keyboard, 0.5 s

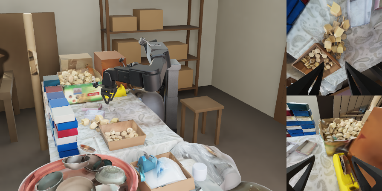R -216 620 2173, -93 37 -8, -10 -3 99, 99. L -206 628 1630, -6 100 4, 30 -2 95, 54. Base. Camera 816, 0 34 94, 100 0 0

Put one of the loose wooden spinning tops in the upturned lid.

L> d53 f48 w4 i5 q4 j4 x18
